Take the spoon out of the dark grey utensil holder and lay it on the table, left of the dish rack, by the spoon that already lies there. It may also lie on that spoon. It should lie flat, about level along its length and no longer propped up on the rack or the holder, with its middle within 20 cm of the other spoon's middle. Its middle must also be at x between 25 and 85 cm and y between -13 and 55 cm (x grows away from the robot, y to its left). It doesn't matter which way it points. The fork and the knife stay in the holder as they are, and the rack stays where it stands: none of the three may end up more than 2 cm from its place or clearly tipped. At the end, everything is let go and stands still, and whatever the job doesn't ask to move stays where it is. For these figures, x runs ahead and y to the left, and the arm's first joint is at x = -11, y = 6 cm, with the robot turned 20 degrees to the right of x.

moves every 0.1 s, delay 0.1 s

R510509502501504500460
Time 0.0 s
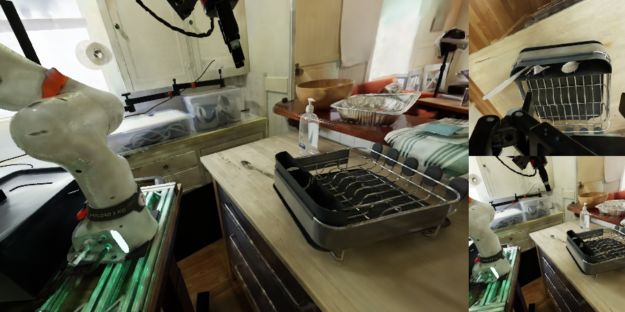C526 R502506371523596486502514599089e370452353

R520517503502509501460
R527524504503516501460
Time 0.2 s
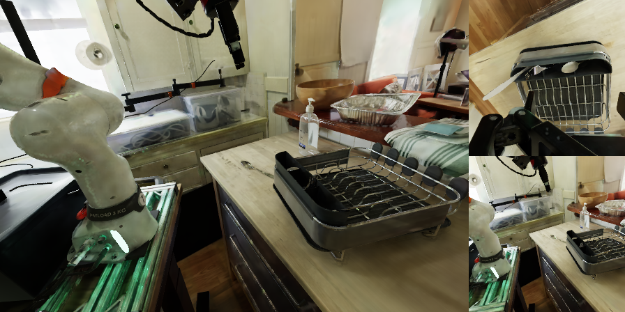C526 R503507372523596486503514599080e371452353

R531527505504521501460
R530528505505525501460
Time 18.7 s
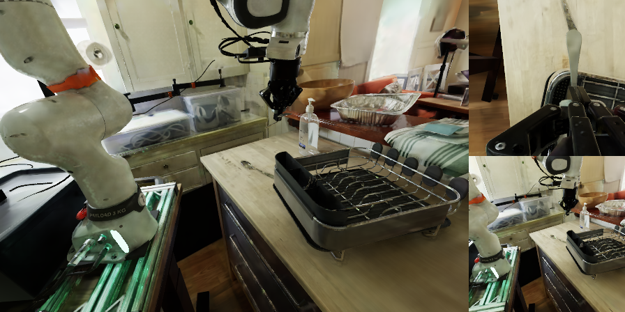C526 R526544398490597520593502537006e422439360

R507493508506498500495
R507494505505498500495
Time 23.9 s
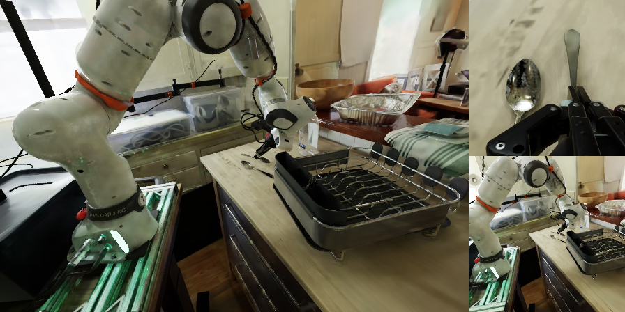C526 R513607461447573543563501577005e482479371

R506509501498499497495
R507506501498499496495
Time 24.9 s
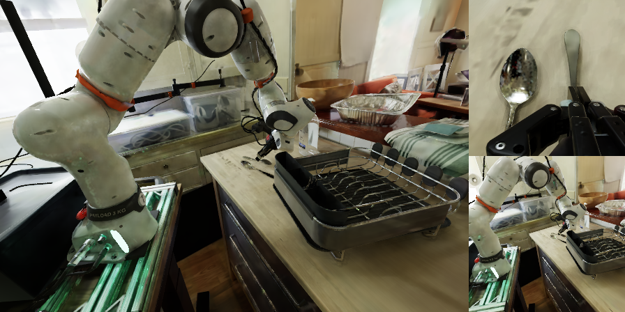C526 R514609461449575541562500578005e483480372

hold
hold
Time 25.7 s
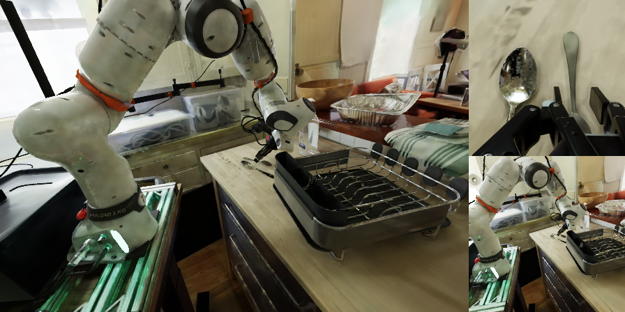C526 R514610461449576541563500578036e483480372

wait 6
R500488500
R500477500
R502457498
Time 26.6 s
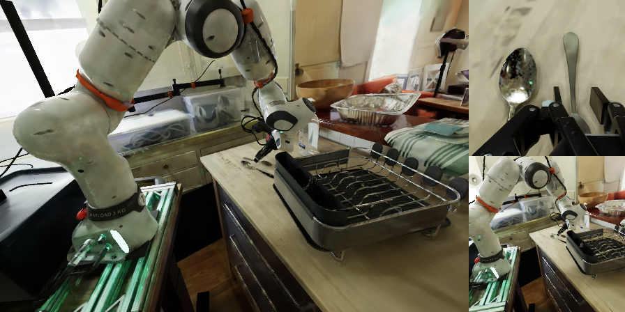C526 R514609461449576541563500578036e483480372

R503439496
R503426492
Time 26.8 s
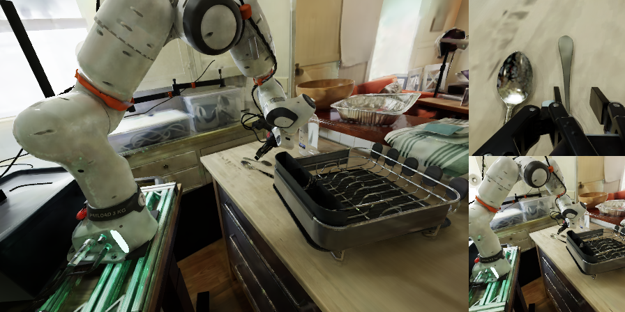C526 R516605462450576541563500578036e481478372

R502420489
R501428487
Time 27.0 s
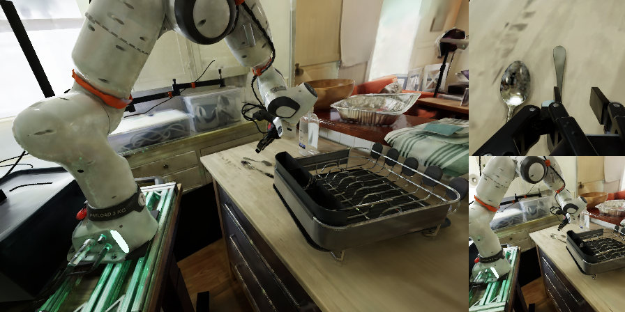C526 R517595462450577540562499578036e478473371

R499438487501500503500
R496459490501501503500
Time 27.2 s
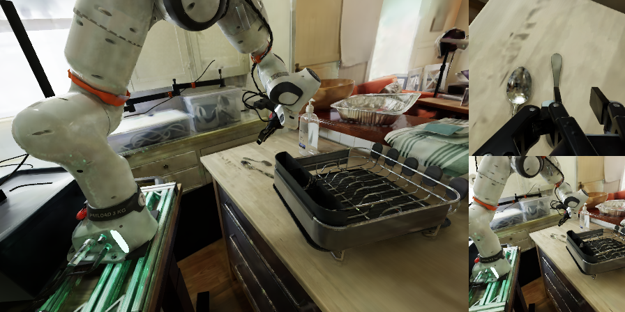C526 R519585461451578539562499578036e475468370

R493476493502501504500
R492488496502501504500
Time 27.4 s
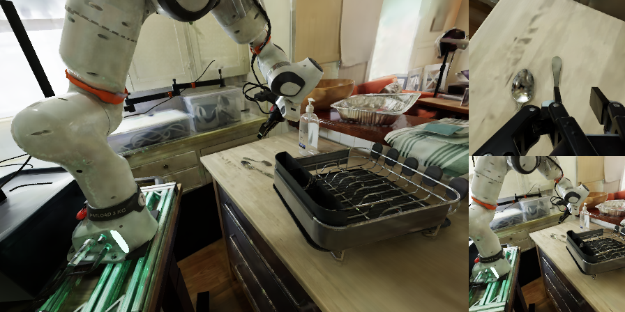C526 R520579459451578539562500578036e473465369

R491493497502501504500
R491494497502501504500
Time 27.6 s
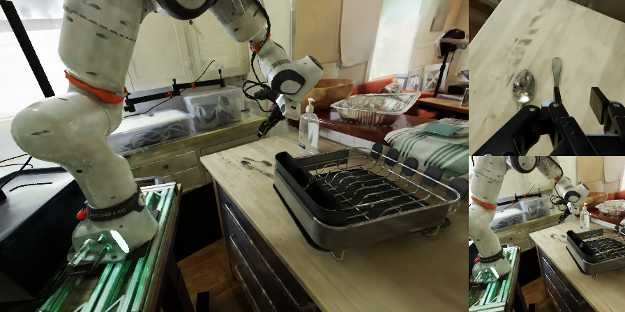C526 R520579459451578539562500578036e472465369

R492493498502501504500
R494493497502500503500
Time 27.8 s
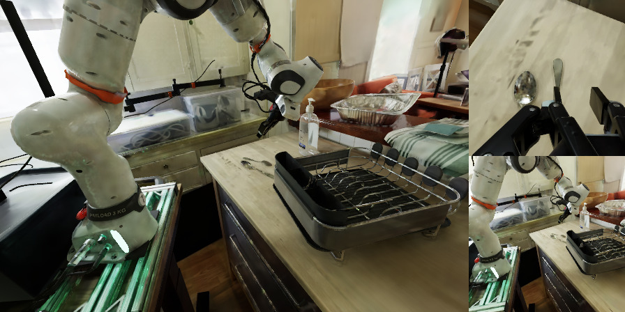C526 R519579459450577539562501578036e472465369

R496494498
R498496498
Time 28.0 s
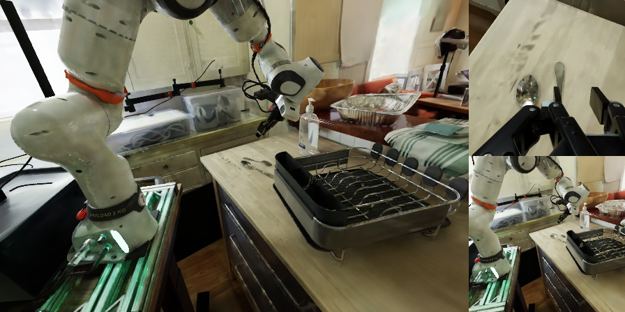C526 R518578459449576540563501578036e472465368

R499498499
hold
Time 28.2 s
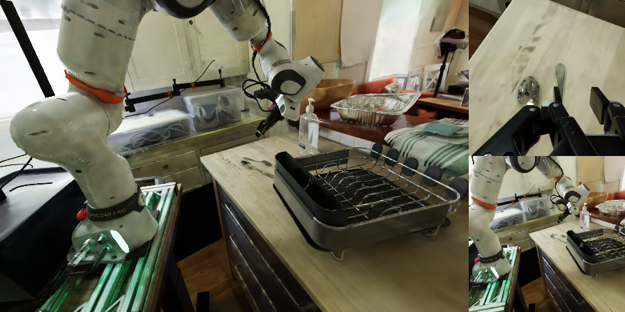C526 R518577458448575541563501578036e472464368

hold
hold
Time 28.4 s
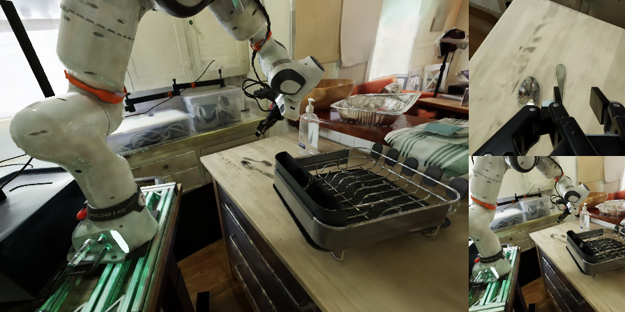C526 R518577458448575541563501578036e472464368

hold
hold
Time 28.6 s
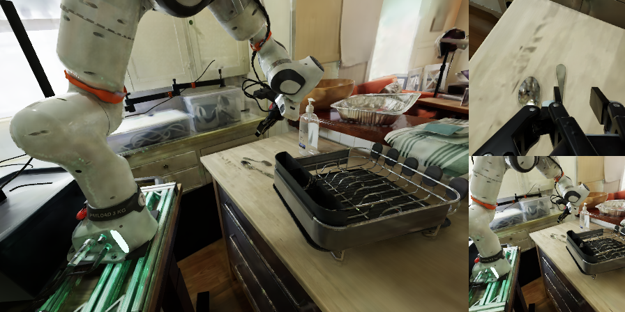C526 R517577458448575540562501578036e472464368

hold
hold
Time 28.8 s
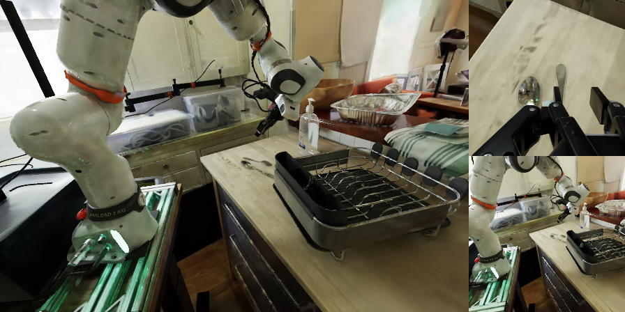C526 R517577458448575540562501578036e472464368

hold
hold
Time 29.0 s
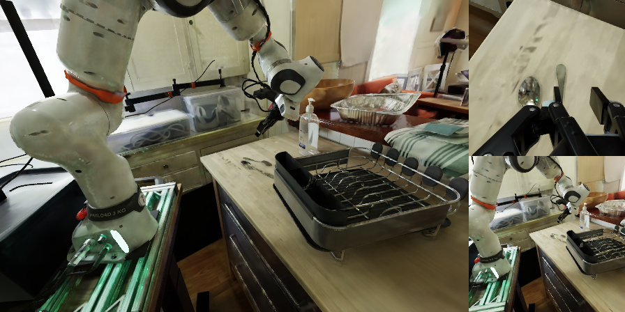C526 R517577458448575540562501578036e472464368

hold
hold
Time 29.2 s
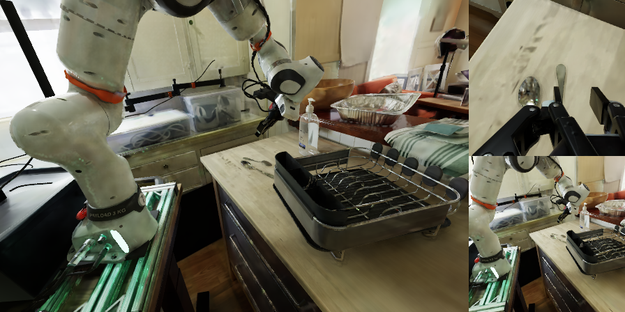C526 R517577458448575540562501578036e472464368

hold
hold
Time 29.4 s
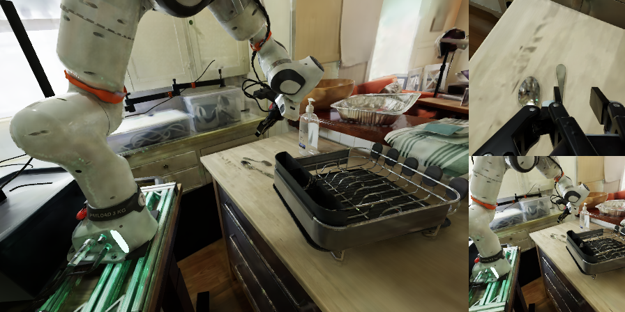C526 R517577458448575540562501578036e472464368

hold
hold
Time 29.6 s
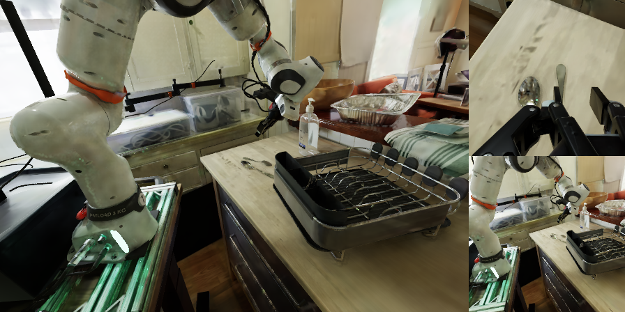C526 R517577458448575540562501578036e472464368

hold
hold
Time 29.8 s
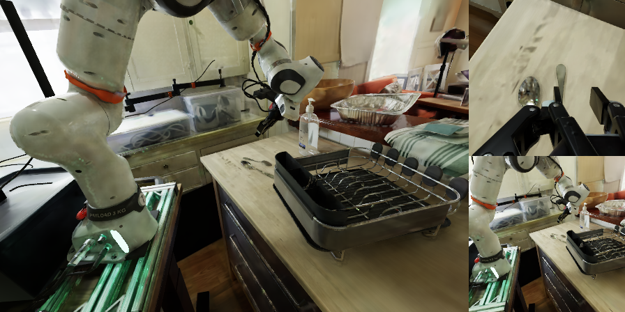C526 R517577458448575540562501578036e472464368

done
